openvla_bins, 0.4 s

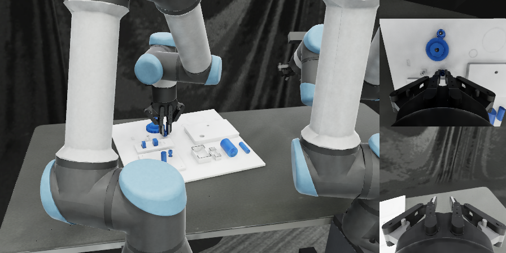R 330 -161 1298, 2 20 98, 100 0 -2, 34. L -78 7 1306, -1 88 47, 94 -16 31, 12. Camera 661, 0 -88 -47

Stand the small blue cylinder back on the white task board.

128 128 128 128 128 128 102 126 130 129 128 128 128 1
